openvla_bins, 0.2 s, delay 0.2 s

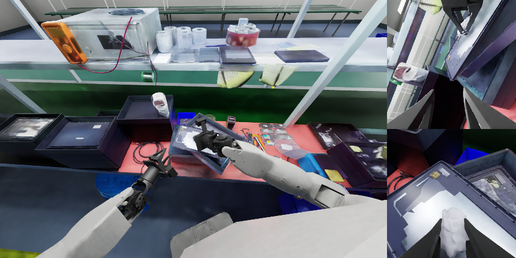R 17 43 627, -45 -10 89, 85 -34 40, 28. L -122 110 556, 37 -62 69, 40 78 48, 40. Base. Head -18 50. Camera 733, -1 -63 -78

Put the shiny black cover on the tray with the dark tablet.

121 135 121 121 124 127 0 129 129 129 133 126 136 112 128 128 128 128 128
